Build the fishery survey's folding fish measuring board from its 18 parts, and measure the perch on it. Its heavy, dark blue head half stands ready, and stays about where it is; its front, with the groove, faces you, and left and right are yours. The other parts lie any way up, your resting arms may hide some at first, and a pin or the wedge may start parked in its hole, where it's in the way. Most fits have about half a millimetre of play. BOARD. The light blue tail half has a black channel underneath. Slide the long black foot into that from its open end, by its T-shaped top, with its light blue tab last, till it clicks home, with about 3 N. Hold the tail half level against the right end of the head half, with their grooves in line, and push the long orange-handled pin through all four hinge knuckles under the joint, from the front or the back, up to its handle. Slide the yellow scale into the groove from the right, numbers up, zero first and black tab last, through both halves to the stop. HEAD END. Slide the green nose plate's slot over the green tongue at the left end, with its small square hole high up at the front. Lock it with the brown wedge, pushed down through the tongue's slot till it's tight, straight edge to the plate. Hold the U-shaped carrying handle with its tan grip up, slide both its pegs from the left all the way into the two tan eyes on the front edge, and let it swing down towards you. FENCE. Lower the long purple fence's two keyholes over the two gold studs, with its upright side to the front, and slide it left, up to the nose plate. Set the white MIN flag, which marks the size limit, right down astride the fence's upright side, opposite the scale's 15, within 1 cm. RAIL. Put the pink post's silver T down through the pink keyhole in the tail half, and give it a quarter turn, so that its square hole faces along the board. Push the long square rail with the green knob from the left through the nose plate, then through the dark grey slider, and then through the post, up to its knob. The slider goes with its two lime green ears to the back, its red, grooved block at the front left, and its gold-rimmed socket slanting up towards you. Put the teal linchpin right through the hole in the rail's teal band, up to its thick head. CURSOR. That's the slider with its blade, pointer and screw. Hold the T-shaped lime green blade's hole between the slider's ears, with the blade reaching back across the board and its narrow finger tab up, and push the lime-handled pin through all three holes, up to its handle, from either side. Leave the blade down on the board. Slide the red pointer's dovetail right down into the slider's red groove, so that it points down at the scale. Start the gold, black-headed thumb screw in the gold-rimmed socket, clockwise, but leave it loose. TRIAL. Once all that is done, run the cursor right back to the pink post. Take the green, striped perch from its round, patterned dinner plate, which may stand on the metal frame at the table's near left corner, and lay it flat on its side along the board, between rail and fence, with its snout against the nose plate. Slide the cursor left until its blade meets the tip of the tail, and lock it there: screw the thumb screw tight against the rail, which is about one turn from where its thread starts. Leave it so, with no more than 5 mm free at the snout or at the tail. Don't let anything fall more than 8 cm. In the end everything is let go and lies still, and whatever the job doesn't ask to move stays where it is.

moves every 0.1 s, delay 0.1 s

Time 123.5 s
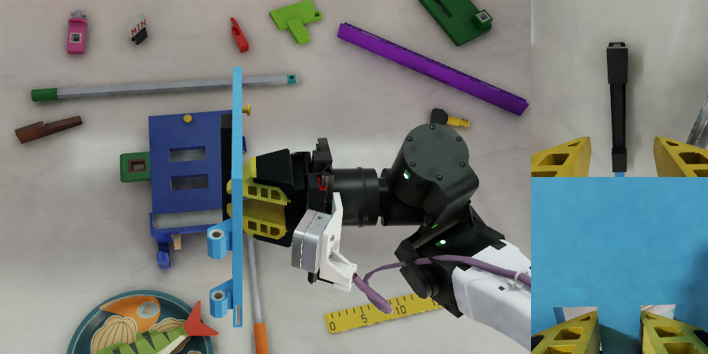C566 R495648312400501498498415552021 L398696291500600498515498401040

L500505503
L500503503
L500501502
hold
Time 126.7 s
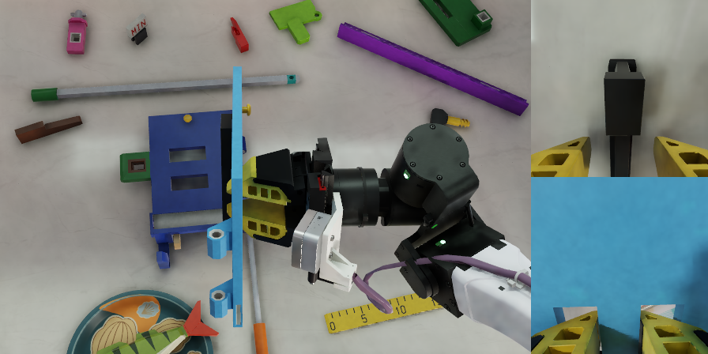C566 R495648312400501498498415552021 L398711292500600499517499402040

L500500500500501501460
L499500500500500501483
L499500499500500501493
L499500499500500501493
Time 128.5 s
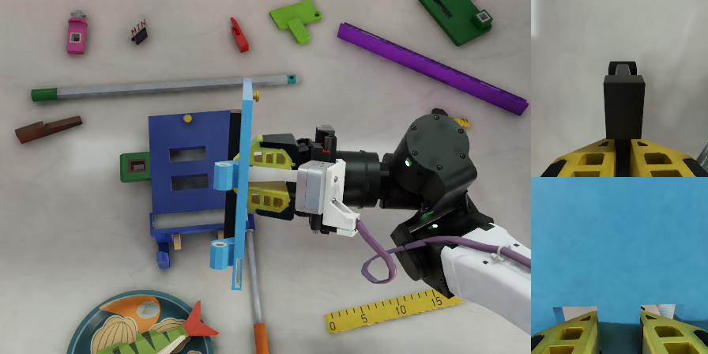C566 R497650321400497503504443582021 L398702292503600502528501404008

R502501527473504507490 L526467509507477483493
R502502527473504507490 L531465510505476481493
R502503527473505507490 L535463510504476480493
R502502528473505508490 L539461510502476479493
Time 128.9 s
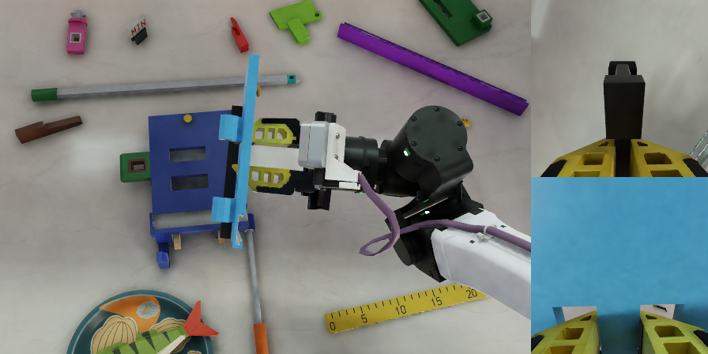C566 R497651327400495506507467594021 L403696294514599509548501412008

R502501528473505508490 L543459510501476478493
R503502529473505508490 L546458510500477478493
R504502529474504508490 L547457509498477477493
R503501523481504507490 L537465506498482482493
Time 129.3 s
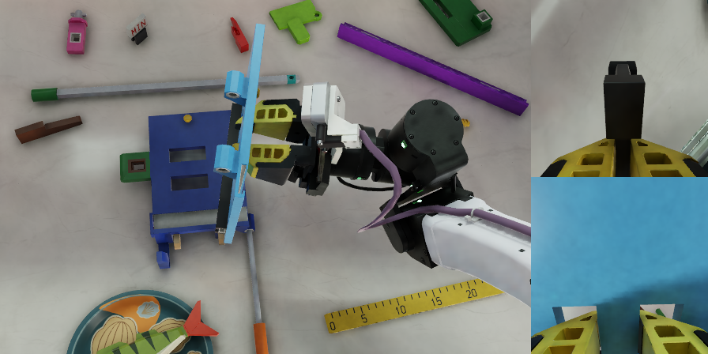C566 R497652332401492509510494599021 L413687297527595514565493424008

R503502523482504507490 L537464507497482482493
R503503523481504507490 L539463507496482481493
R503503522484504506490 L536464507497485483493
R503504524482504507490 L538462508497485482493
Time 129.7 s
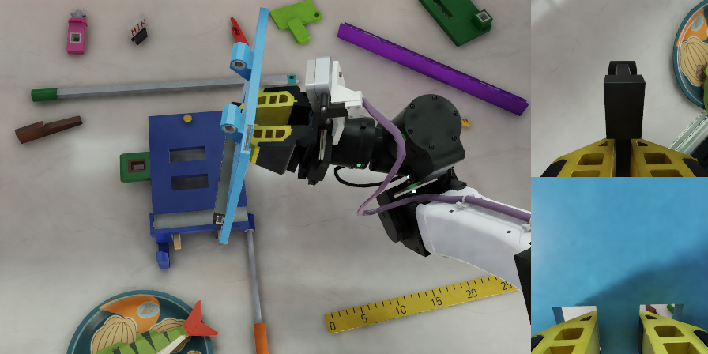C566 R497653336401489511510514598021 L422681300536592516574482436008

R503504524481504507490 L540461508495484481493
R503504523483504507490 L537463507496486483493
R504504524482504507490 L539462507494486482493
R505504524481504508490 L540461507492485481493
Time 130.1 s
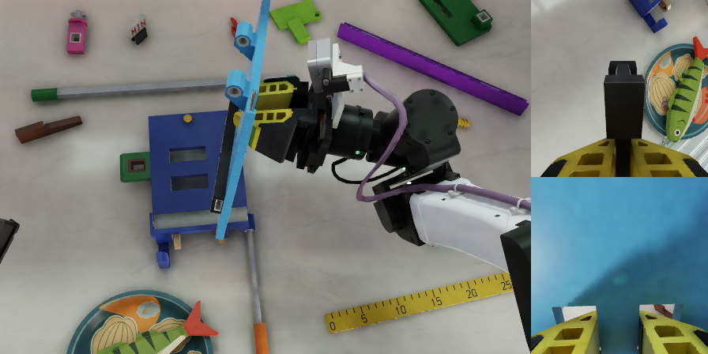C566 R497653340402487513509532594021 L431674303545588517579470446008

R504504523484504507490 L537463507493487482493
R504505524482504508490 L538462508491487481493
R504505524481504508490 L540463508488486480493
R504505523483504508490 L537466508489489482493
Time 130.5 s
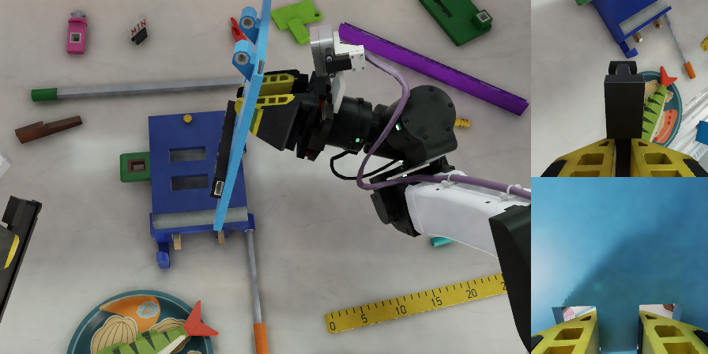C566 R497654344402485515506549587021 L441666305553583517580458458008

R505505524482504508490 L539464508489488481493
R505505525481503509490 L540463509487488481493
R505505523484503508490 L536465509489490482493
R505506524483503508490 L537464511488490482493
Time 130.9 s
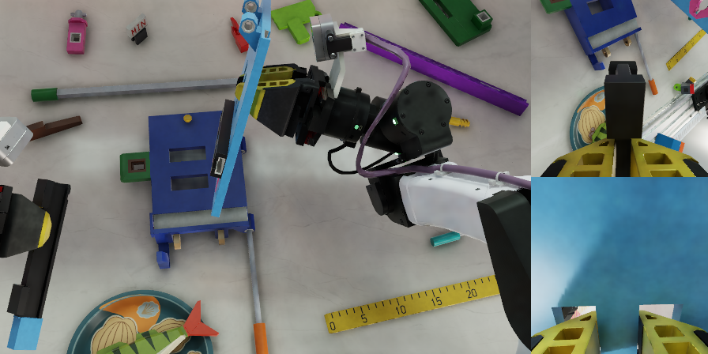C566 R497655349403482517502564577021 L451660307561578514578444472008

R506506524481503509490 L539462511487489481493
R505505522485503508490 L535465510490492483493
R505505518490504506490 L537463512489492482493
R505505513495505504490 L539461514487491481493
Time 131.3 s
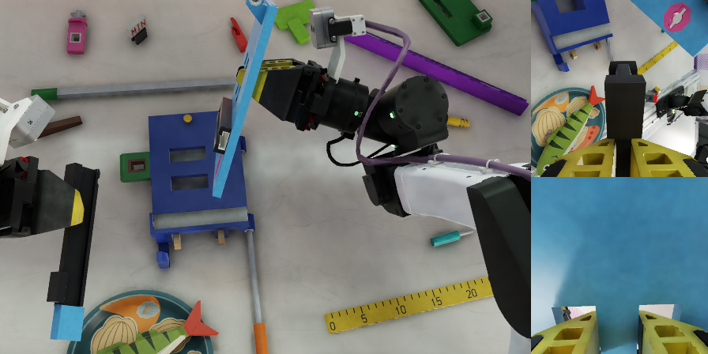C566 R497655352404480519497576565021 L460654309568572509573433488008

R505504511498505503490 L533465513491494483493
R504505511499505503490 L534464513489494483493
R504505511499505502490 L536462513487493482493
R504505510499504502490 L541460514484494480493
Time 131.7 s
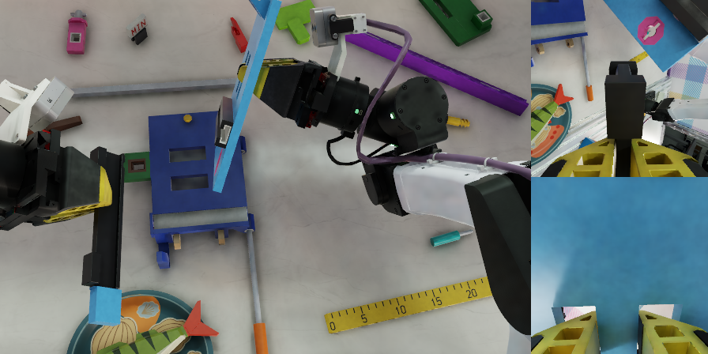C566 R498656353404479520497578563021 L468649311575566506566425505008

R503503507500503501490 L542459513482494479493
R502500504 L539460512480495480493
L538461511479496480493
L535463509479497481493
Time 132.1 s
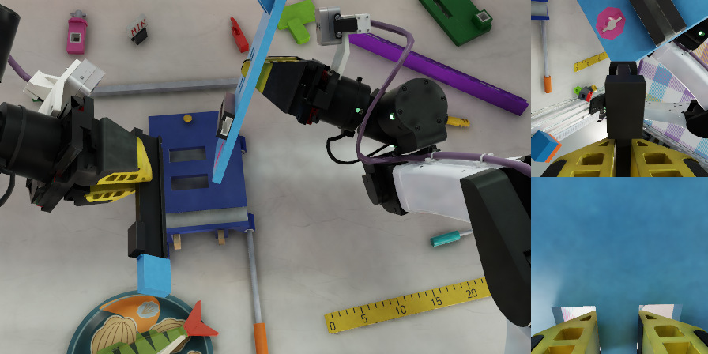C566 R499657356405478524498578562021 L478643315582557500555421526008

L533465508478498482493
L529467506478499482493
L527468506478500483493
L523471504477502483493
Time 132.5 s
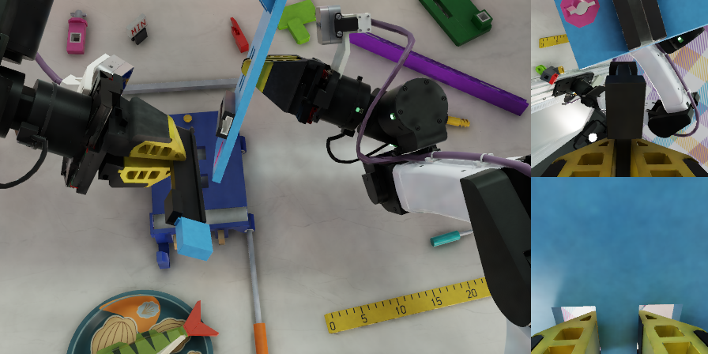C566 R499656356405478524498578562021 L486640317588547492544424548008

L521472503477503484493
L516475502476504485493
L511478501476504485493
L508481500482504487493
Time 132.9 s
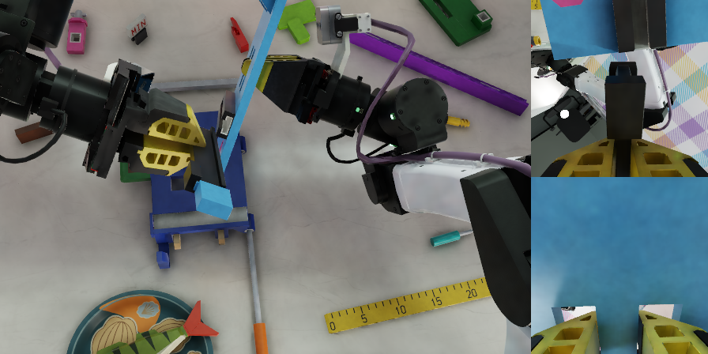C566 R499656356405478524498578562021 L491638320592536484537434565008

L505485499488503490493
L503485501493503491493
L502487503496502492493
L502489504496502493493
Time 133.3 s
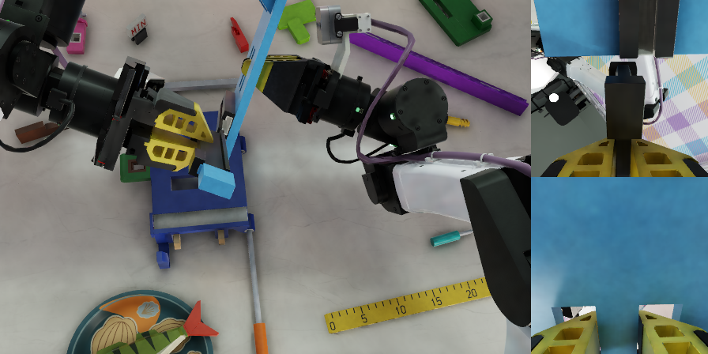C566 R499656356405478524498578562021 L492638320593530479535440572008

L502488502498502493493
L502487501499502493493
L502486501499502493493
L502486501499502493493
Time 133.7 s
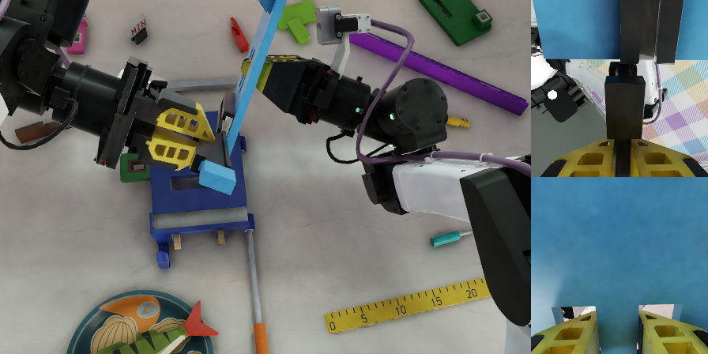C566 R499657356405478524498578563021 L492639321593529478535441573008

L502486501499502493493
L502486501499502493493
L501487500500502494493
L500489499500502496493
L499493499
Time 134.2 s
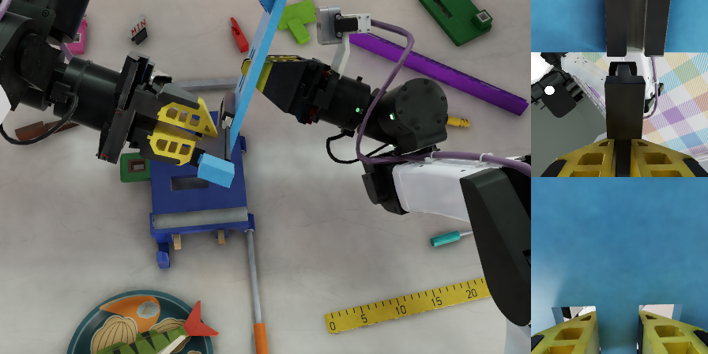C566 R499657356405478524498578563021 L493637321594525477534440573008

L499498500
hold
L499502500
hold
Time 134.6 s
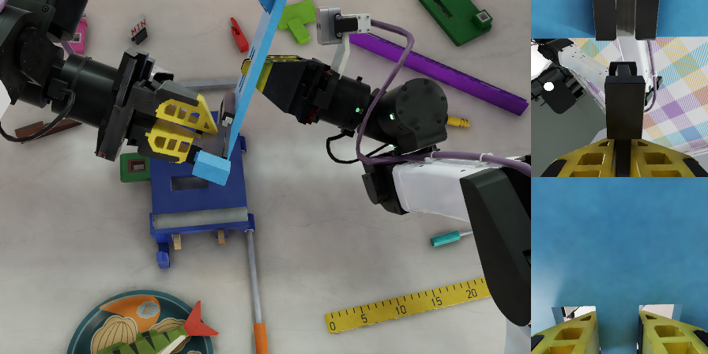C566 R499657356405478524498578563021 L493635321594523476533439572008

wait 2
L500503503500498501493
L500506506500498502493
L500508508500497503493
L500509509501498503493
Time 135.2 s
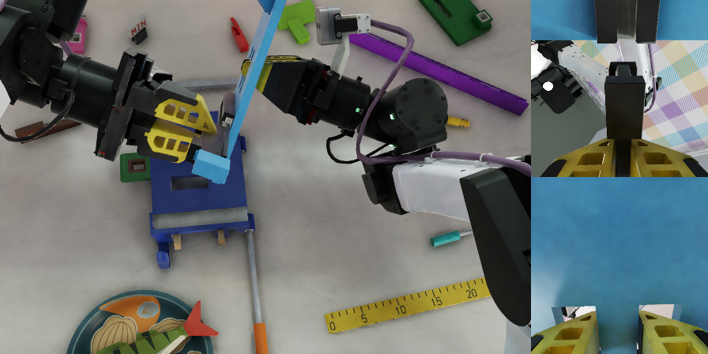C566 R499657356405478524498578563021 L493635321594523476533440573008

L500511510501498503493
L500513510501498503493
L500513510502498502493
L501512510502499502493
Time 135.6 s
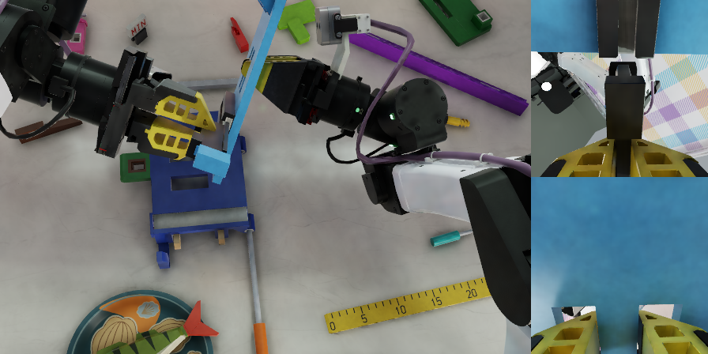C566 R499657356405478524498578563021 L492637322595523477533441574008

L501512509502499502493
L501511507502499502493
L501508506503499502493
L500507505503499502493
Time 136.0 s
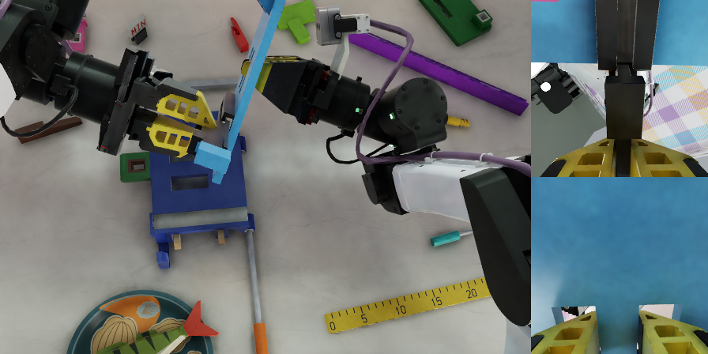C566 R499657356405479524498578563021 L493638323595522477532442575008

L500507505503499502493
L500507505503499502493
L500507505503499502493
L500507505503499502493
L500506504502499502493
L500505503
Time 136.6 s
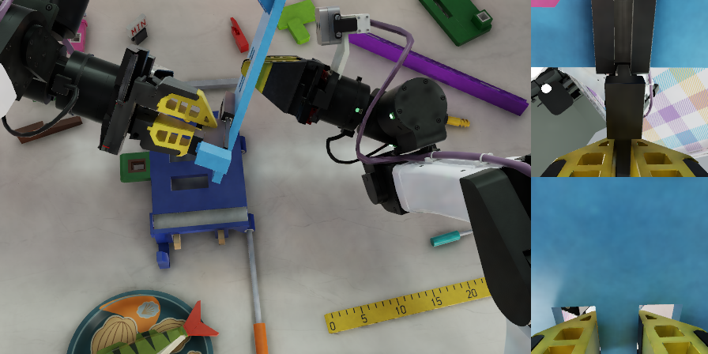C566 R499657356405479524498578562021 L493638324595523477532440574008

L500504502
R499499498 L499502501
R500499498
hold
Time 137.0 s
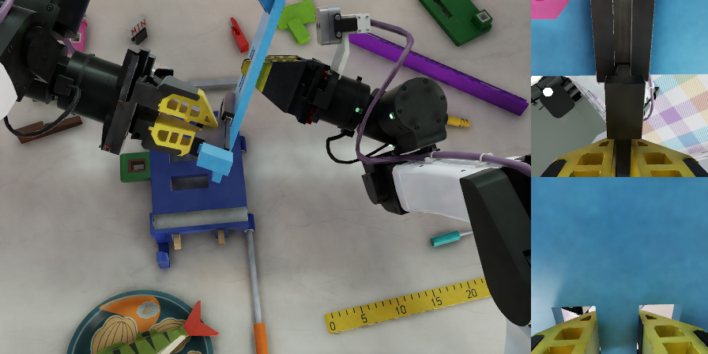C566 R499657356405478524498578562021 L493639325595524478532439573008

hold
L500503502
L500505504
L500508507
L499509509
L499508509
L499507509
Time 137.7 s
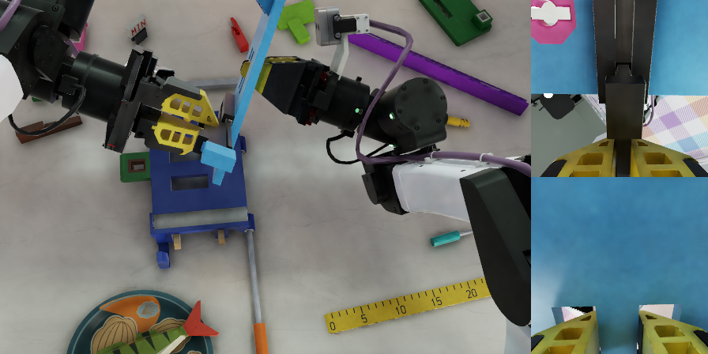C566 R499657355405479523498578563021 L493642326594525478533441574008

L499505507
R500498501 L499505507
R501498501 L499504507
R501498501 L499505508
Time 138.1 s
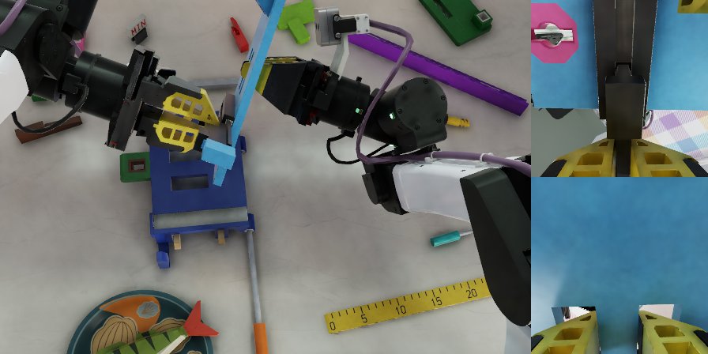C566 R499657355405479523498578563021 L493644328594525478533441574008

R501498501 L499506508
L499506508
L499505508
L499503506
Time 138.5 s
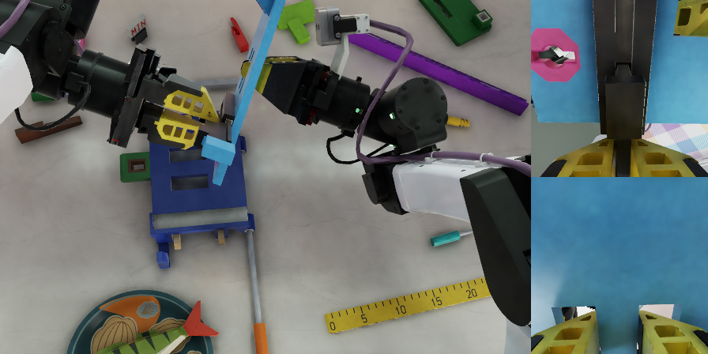C566 R499657355405479523498578563021 L493647330594524478533441573008

L499501504
L499499502
L499499501
L499498501
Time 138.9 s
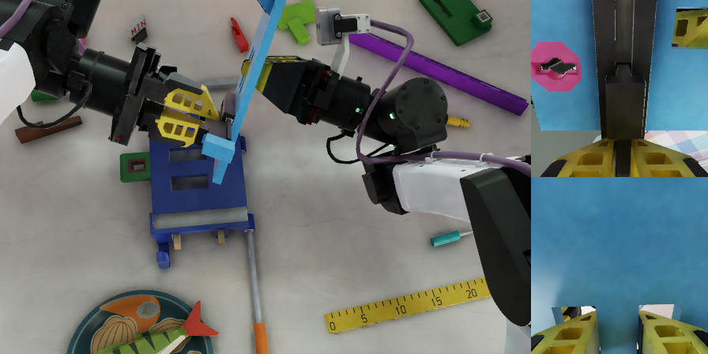C566 R499657356405479524498578563021 L493648331594524478533440573008

L499498501
L499498501
L499498500
hold
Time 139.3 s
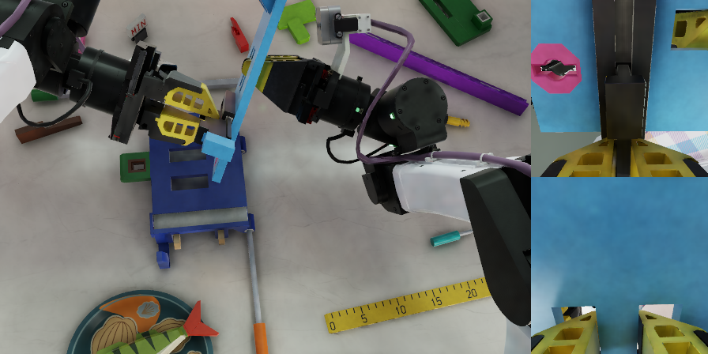C566 R499657356405478524498578562021 L493648331594524478533440573008

hold
hold
hold
hold
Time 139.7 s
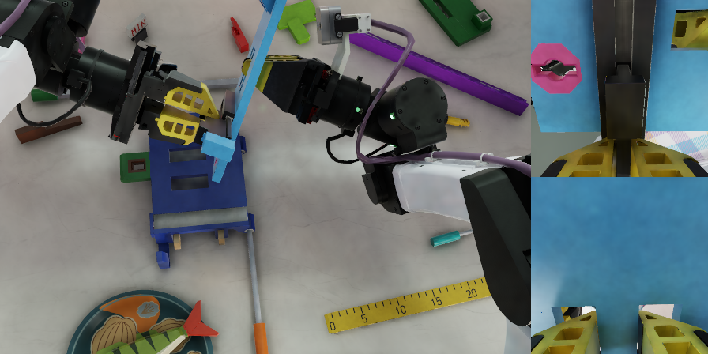C566 R499657356406478524498578563021 L493648331594525478533440573008

L500502502
L500506505
L500509507
L500512510
L500514512
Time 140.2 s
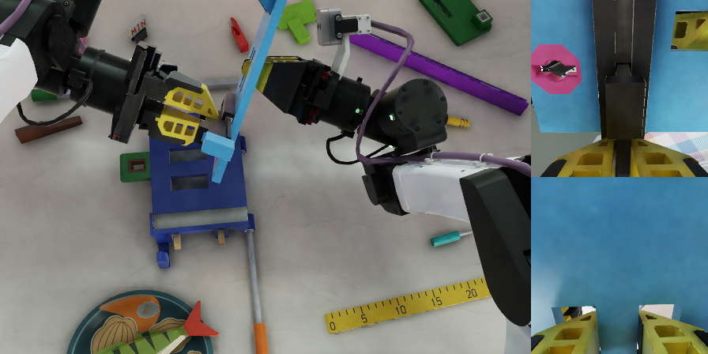C566 R499657356406478525498578562021 L493648332594524477533440573008

L500515513
L500510509
L500508508
L500508508
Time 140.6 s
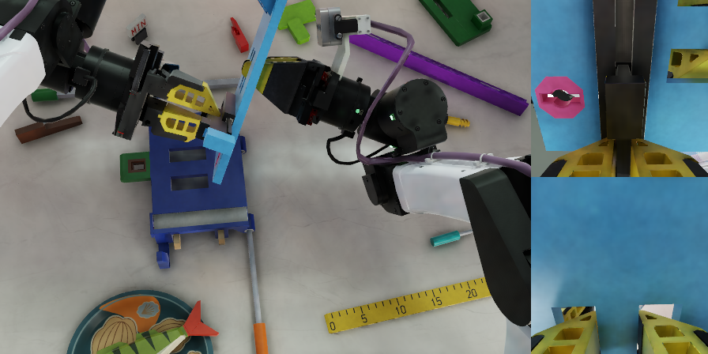C566 R499657356405478524498578562021 L493652334594524477533441574008

L499508508
L499510509
L499511510
L499510510
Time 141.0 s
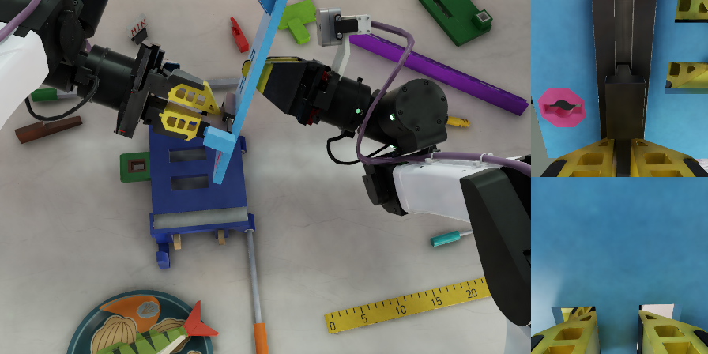C566 R499657356405479524498578562021 L493654336594524477533441573008

L499507507
L499504505
L499503504
L499502503
